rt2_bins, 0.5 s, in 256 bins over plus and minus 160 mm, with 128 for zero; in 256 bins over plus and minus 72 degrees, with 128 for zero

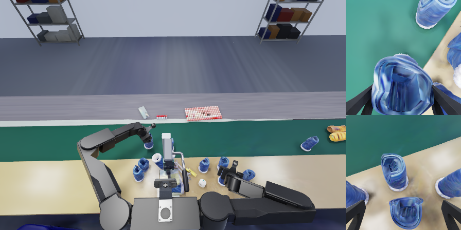R 267 -403 199, 68 -28 -68, -39 -92 -1, 95. L 528 147 200, 15 -23 -96, -86 -51 -1, 68. Camera -115 -26 1227, 64 -2 -77, -3 -100 0

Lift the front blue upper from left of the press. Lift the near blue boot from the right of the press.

0 128 128 128 128 128 128 9 136 128 85 128 128 140 185
